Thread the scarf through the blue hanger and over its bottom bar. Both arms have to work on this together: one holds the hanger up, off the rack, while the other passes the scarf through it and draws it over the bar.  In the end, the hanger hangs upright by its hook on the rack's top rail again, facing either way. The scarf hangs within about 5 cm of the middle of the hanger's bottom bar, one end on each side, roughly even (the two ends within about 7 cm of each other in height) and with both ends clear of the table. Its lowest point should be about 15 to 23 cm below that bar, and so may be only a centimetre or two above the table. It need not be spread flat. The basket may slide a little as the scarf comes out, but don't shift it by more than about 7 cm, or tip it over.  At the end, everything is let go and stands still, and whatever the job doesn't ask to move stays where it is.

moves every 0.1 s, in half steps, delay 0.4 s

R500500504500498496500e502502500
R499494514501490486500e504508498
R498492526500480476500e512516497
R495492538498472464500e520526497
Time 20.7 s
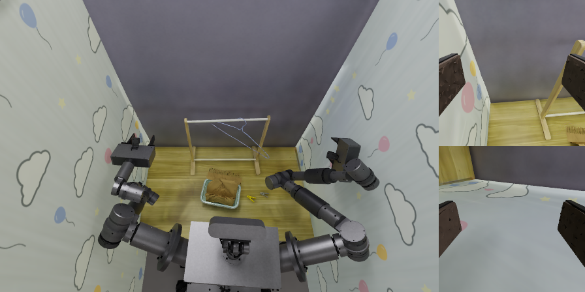C559 R620724383506563578504422562078e574749358 L417725397507537592600501492078e403781356

R491494547497464454500e526534492
R484500557496456448500e531542490
R476508566496448442500e535548486
R465518569494440440500e539552481
R449532570492434440500e543552479
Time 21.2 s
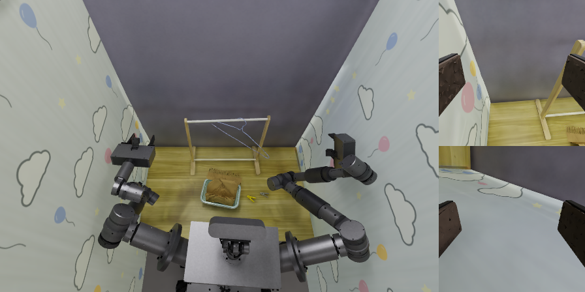C559 R620723389507562578478425562078e577753358 L417725397507537592600501492078e403781356

R436548566492430442500e544556473
R428564559490426447500e546556469
R419582550489422449500e548554465
R414594536489420457500e547552461
R411602518488422467500e545548459
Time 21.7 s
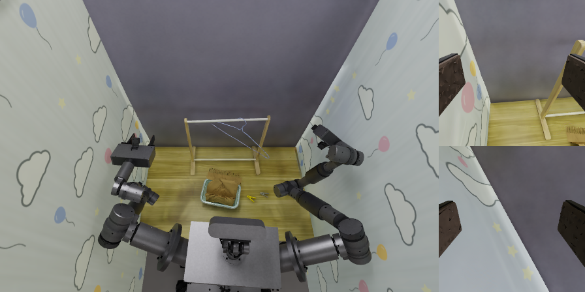C559 R611729406499564576416458535078e588766353 L417725397507537592600501492078e403781356

R412610502488424473500e543546457
R417610490489428479500e541542455
R422604477489434487500e537536459
R432594469489442493500e531530462
R444580466490452497500e524524466
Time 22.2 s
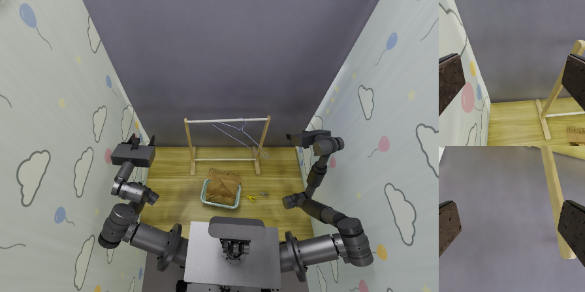C559 R590753416477576561405497468078e600780343 L417725397507537592600501492078e403781356

R452564467492460501500e520518473
R464542474496472502500e515512481
R477524484498484502500e507508489
R490506495498492500500e500500498
R494498498
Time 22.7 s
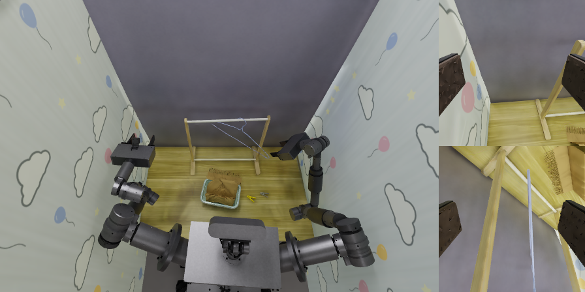C559 R573778409458584535436500424078e609789333 L417725397507537592600501492078e403781356

R492496501
R492498501
R494498500
R494496500
R496498500
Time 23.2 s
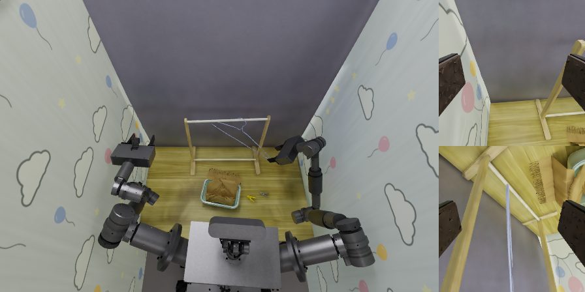C559 R570783405455585528444497417078e611790331 L417725397507537592600501492078e403781356

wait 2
R496508504502500500460
R492516507502500500460
R485532509500500500471
R481544513500500500487
R481548513500498502494
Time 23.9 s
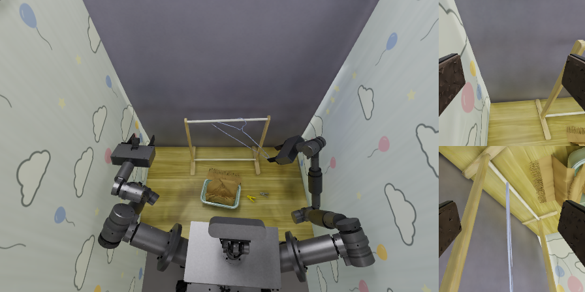C559 R570783405455585528444498417078e611790331 L417725397507537592600501492078e403781356

R481548511
R483542509
R487536509
R490526507
R494518502
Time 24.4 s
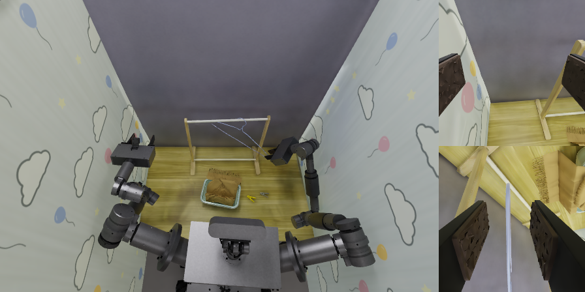C559 R565792409454584529445499416032e611793326 L417725397507537592600501492078e403781356

R498508500
hold
hold
hold
R500500500500500500469
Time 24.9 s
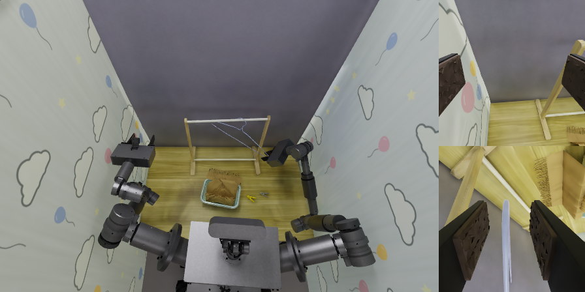C559 R562799411453584529445498416032e610795323 L417725397507537592600501492078e403781356

R500500500500500500469
R500500500500500500488
hold
hold
hold
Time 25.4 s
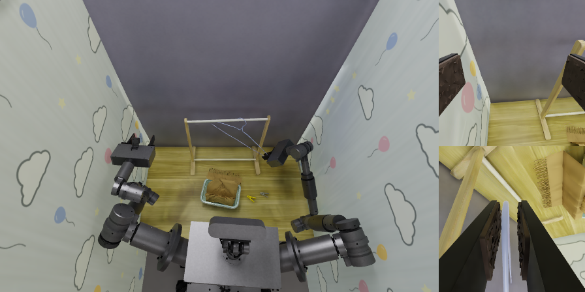C559 R562799411453584529445498416009e610795322 L417725397507537592600501492078e403781356

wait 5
R502492500 L506508500498502502468
R502486498 L512514499496502504468
R506472496 L520528501493504511485
R510458493 L528540502491506515500
R511454483 L540554499487508519500
R508456471 L550566499485512521500
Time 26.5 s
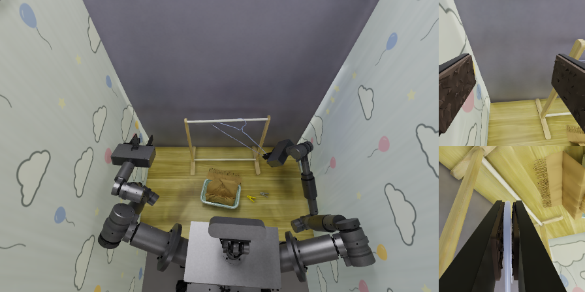C559 R562799410454584528445498416005e610795323 L417726397507538592600501492055e403782355

R502470448 L556574498484514525500
R497484428498500500497 L560580496480516527500
R491504420488498503497 L561580490480518527500e506520464
R487514423482496505497 L561576486482518527500e506518468
R479526433472492508497 L561576480482520527500
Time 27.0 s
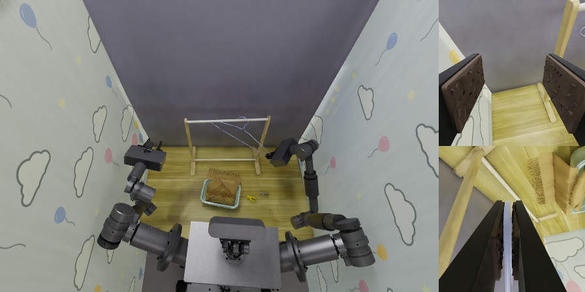C559 R565789405454584529446499416005e609793325 L428739397507548587597516483046e401788347

R476534441465488510497e496502494 L558574474482522527500
R474534446463488513497e502500498 L560572468482524527500
R476536447461488513497 L558568466482524525500
R475536450461488513497 L558566464482524523500
R473536450461486513497 L558566464484524523500
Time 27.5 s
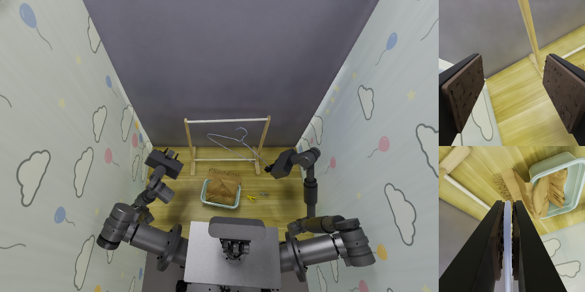C559 R561792385449585512451482415005e605796319 L444760394507565576585536462046e402792339

R472536448459486513497e506502496 L560566466482526523500
R474534448459488511497e514504495 L558562468481528521500
R477536449461488511497 L558558468483528519500
R474536448461486513497 L558558468483528519500
R474534448461486513497 L558556466481530517500
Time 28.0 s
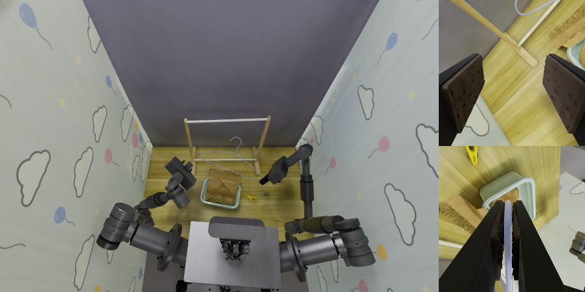C559 R555801373441578478463450421005e602796318 L458776385506577564567545440046e405793336

R475534450461488513497e512504495 L558554466481530517500
R473534450459488513497e518504497 L560552466483532517500
R477536449459488511497 L560550466483532515500
R479540453465490510497 L558548466481532513500
R483546457468492508497 L556546466483532513500
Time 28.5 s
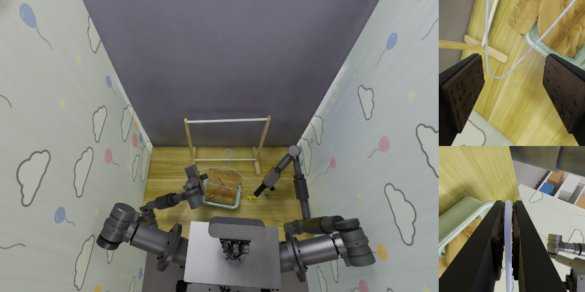C559 R548810359438556445479421442005e601796316 L473793376506588548539542418046e411794334

R490546465476496506497e518502501 L554542466485530511500
R492544472482498503497e526502500 L552538466485528509500
R499534482488500501497 L542530473486524507500
R499524488492500501497 L535522480488520505500
R500512494 L523514486492512503500
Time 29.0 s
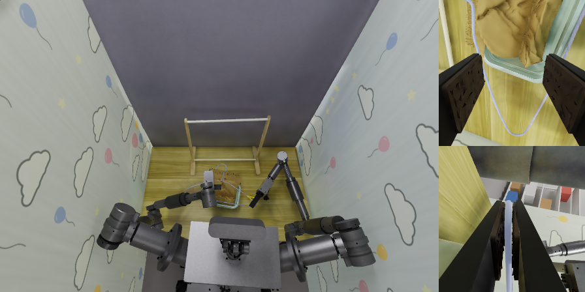C559 R541821346440525424493404474005e602797316 L490808366504596529503529404046e420793335

L515510489496508502500
Re514500503 L508506495
Re514500503 Le497496510
Le497496510
hold
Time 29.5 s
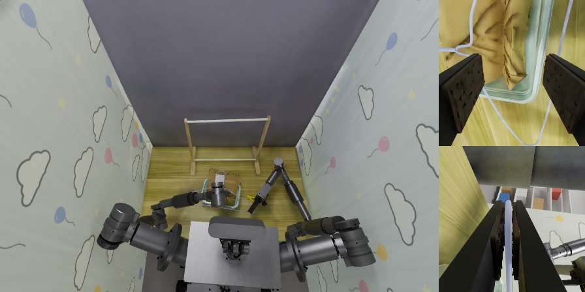C559 R541828341440517422494402483005e605797315 L499814361503598519485519403046e425793335

hold
hold
R500502502 L500510502
R500504502 L500520504
R498510504 L501542508
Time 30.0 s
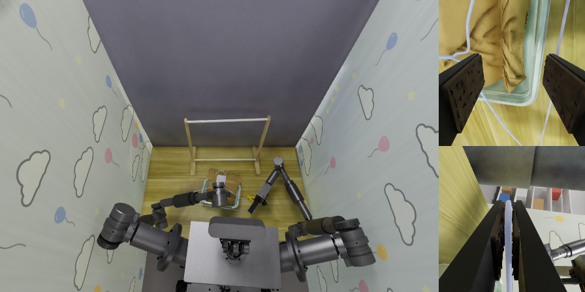C559 R541828342440517422495402482005e607797316 L500815360503598518482518403046e425792337

R498514506 L503560510
R500512506 L501568512
R500512504e517498507 L501570514500502500500
R500508502e516500505 L501570514
L501568512
L499560510
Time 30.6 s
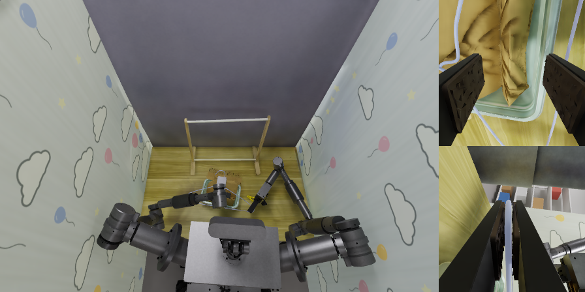C559 R541830342440517422495402482005e607797317 L501823361504598518483519403046e422793335

L499554508
L501544508
L500536506
L500524504
L500514502
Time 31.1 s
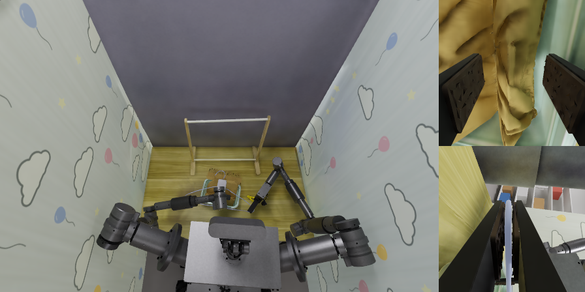C559 R541831343440517422495402482005e609796318 L502841365504598518482519403046e415794333

L498506502
Re510500499
Re510500499
hold
hold
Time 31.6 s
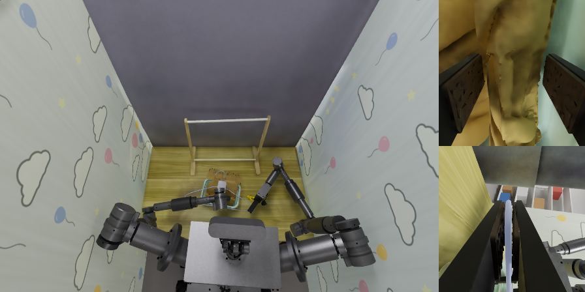C559 R541831343440518422495402482005e609796318 L502848366504598518482519403046e414795332

hold
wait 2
L500500500500500500460
L500500500500500500460
L500500500500500500473
L500502500500500500484
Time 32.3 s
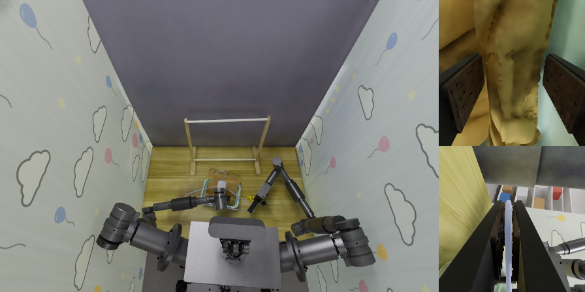C559 R541831343440518422495402482005e610796319 L502848366504598518482519403046e414795332

L500500500500500500484
L500500500500500500484
hold
hold
hold
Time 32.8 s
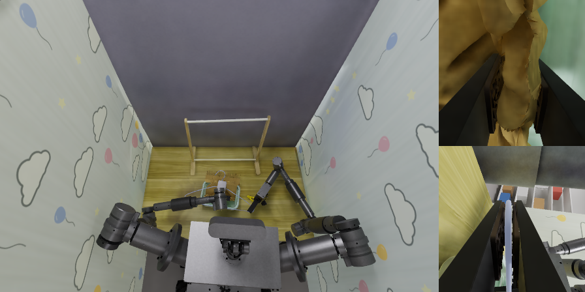C559 R541831343440518422495402482005e610796319 L502848367504598519482519404017e414795332

hold
R500500502504502500497 L502490500
R500498504508502499497 L500480500
R503494508514500497497 L500462500
R503492512520500497497 L502448502
R503490514522500497497 L504434502
R503488516524500494497 L502428504
R504486524522500495497 L503424510
R506484530520500497497 L505422516
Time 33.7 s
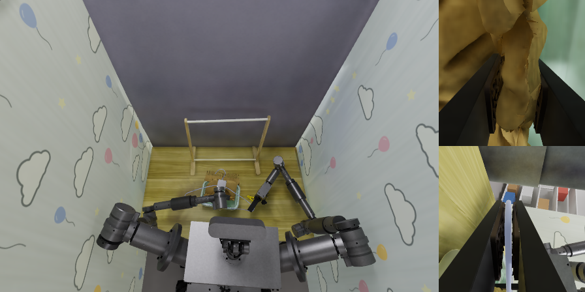C559 R541830344440524424494404474005e611797318 L501843366503598518481519404016e415794334

R509480540516502497497 L508420526504500500490
R509476547514502497497 L508416534506500500490
R510474553510500499497 L511416539506502498490
R510472555508500499497 L511418541
R512468559508500499497 L511418545504500500490
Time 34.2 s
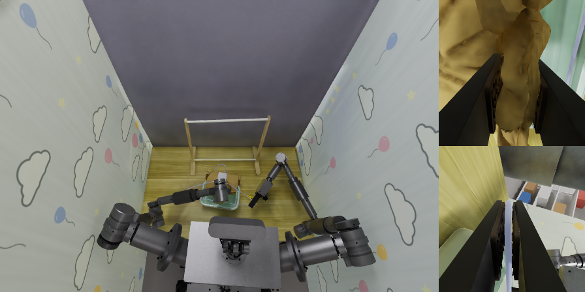C559 R542828349441539429490410459005e613797317 L502826368503598518482519403016e421792339

R512466559506500500497 L513418545506500500490
R512458555504500498497 L510416533508500497490
R510450555506500500497 L506414524510502497490
R507440550508500499497 L502418504514502497490
R509428547512502497497 L499418488518502497490
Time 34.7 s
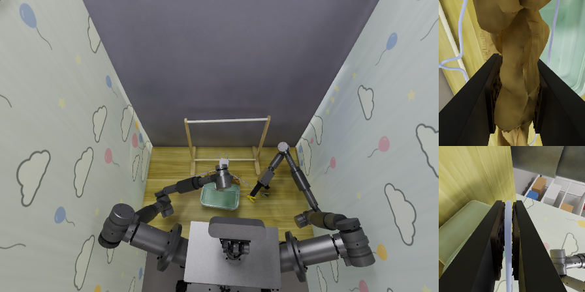C559 R544821363442546433489414451005e614792328 L504804379504597522482523404016e430784349

R507422544522502497497 L496432474522502495490
R505426540528502494497 L492448464524502494490
R504426536536502492497 L487474461522504497490e490498505
R504430532541502491497 L487496463518504497490e478504503
R504434528543502491497 L489522481516502497490
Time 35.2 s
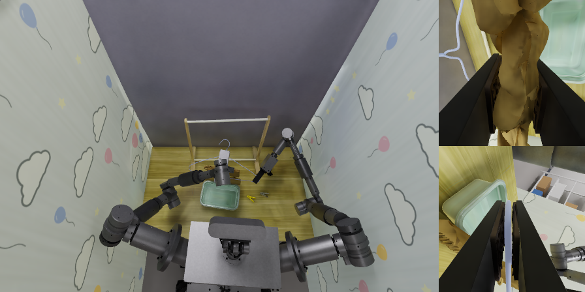C559 R547807376443551436487417446005e615784340 L504783383506594532482533407016e437775357

R502436526543504491497 L494542494516502497490
R501448522540504491497 L495550512514502497490
R501456516536502494497 L498552526514502497490
R501470510526500494497 L500540526512502497490
R500482506516500497497 L499526522508502499490
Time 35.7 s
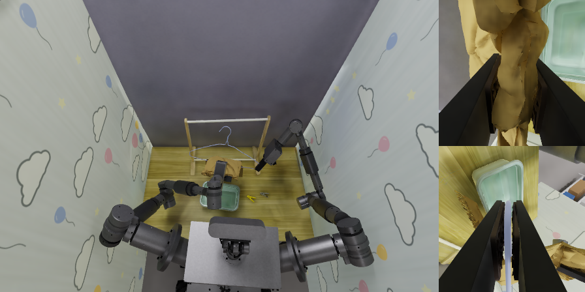C559 R549786386446575461479443420005e617778346 L502778374512585551482552417016e433776357

R500492504508500499497 L499512510
hold
Re492502499
Re490504499
hold
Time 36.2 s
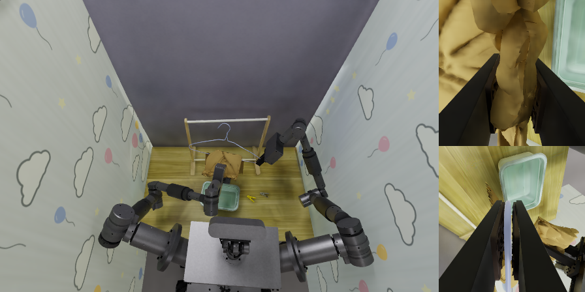C559 R549778390451585480476465410005e619776349 L502788379515579559482561423016e421779357

hold
hold
hold
hold
hold
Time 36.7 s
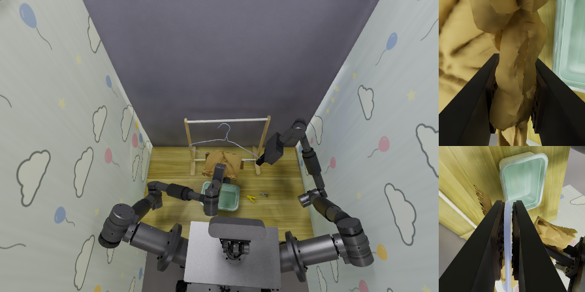C559 R549778390451585481476465409005e618776349 L502788380515579559482561423016e421779357

hold
hold
hold
hold
hold
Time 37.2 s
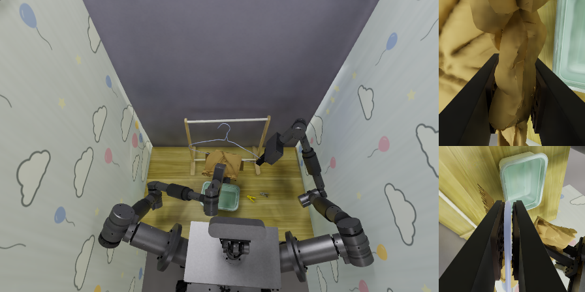C559 R549778390451585481476465409005e618776349 L502788380515579559482561423016e421779357

hold
hold
L502500500500500500540
L500500500500500500540
L500500500500500500527
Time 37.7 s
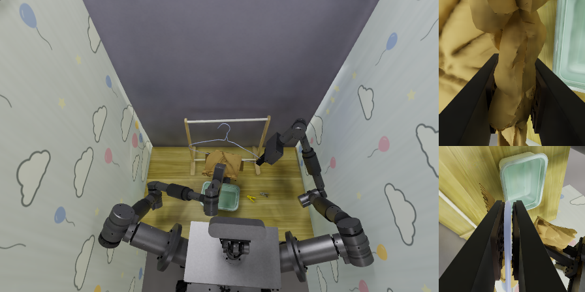C559 R549778390451585481476465409005e618776349 L502788380515579559482561423015e421779357

hold
hold
hold
hold
L500498498
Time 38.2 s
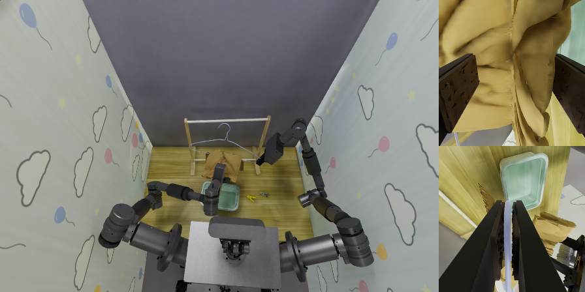C559 R549778390451585481476466409005e618776349 L502788380515579559482561423055e421779357

L500496498
L497482486494500500500
L494468474490500503500
L494458466488500503500
L493452462486500503500
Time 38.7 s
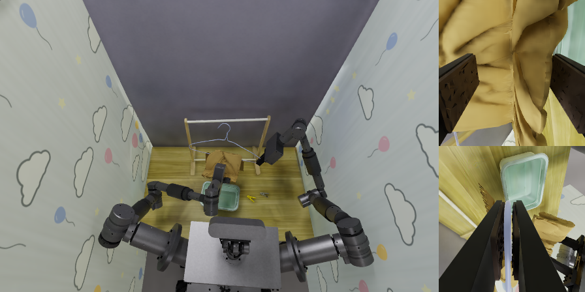C559 R549778390451585481476466409005e618776349 L502788380514579559482561423055e422779357

L496462472490500501500
L501472480494500500500
L499488490
L502496496
hold
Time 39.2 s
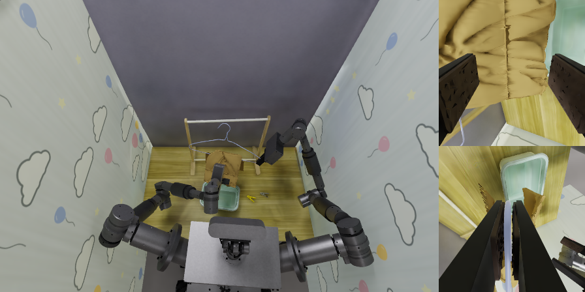C559 R549778390451585481476466409005e618776349 L500779372512585551481553417055e430777357

hold
hold
hold
hold
R500502500502502500497e498504496
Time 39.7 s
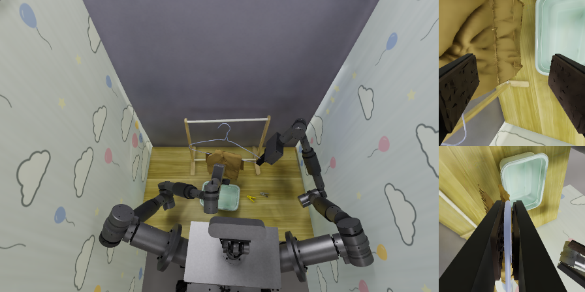C559 R549778390451585481476466409005e618776349 L500777371512586550480551416055e434776356

R502510502506504498497e493512488
R506518506512508497497e486524477
R513522509520512497497e481534463
R517524511522516497497e477540453
R525520510524520496497e472542448
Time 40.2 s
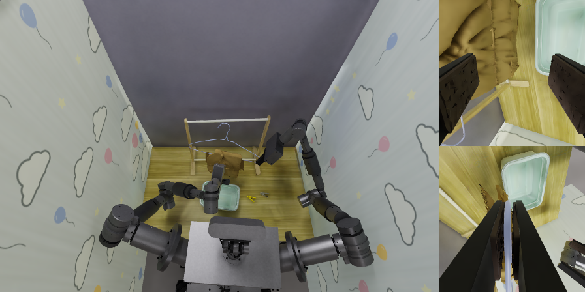C559 R549778390451585483475467409005e617777348 L500777371512586550480551416055e434776356

R533516510524522496497e472542444
R539510509522524497497e472536446
R540504505518524499497e472532448
R538500501514522499497e475524456
R534500500512518497497e482518465
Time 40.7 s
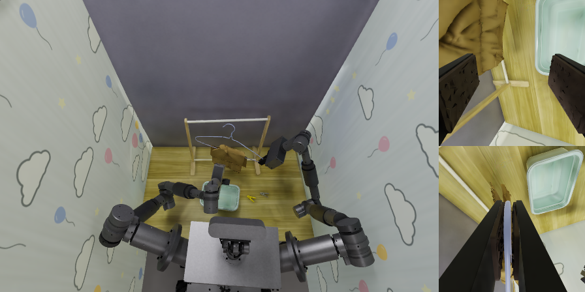C559 R553782393452588503464484408005e612785339 L500777370512586550480551416055e434776356

R522498501506510500497e489510479
R510500499e495504492
hold
hold
hold
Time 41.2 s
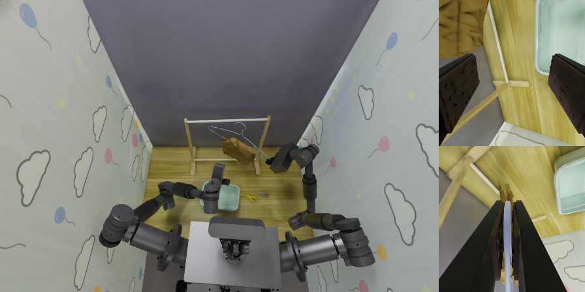C559 R563783394458587526446499416005e606793327 L500777370512586550480551416055e434776356

hold
hold
hold
hold
hold
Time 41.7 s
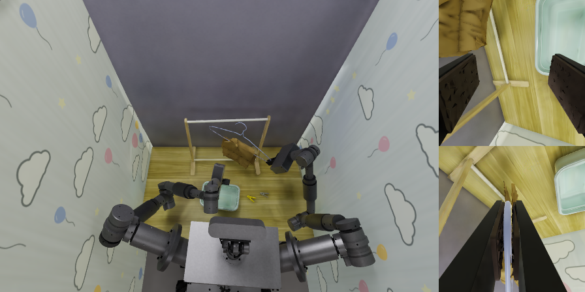C559 R563783394458587527446499416005e606793326 L500777370512586550480551416055e434776356

hold
R503500510
R505500520502502500497
R511502539
R516504553
R516508555502502500497
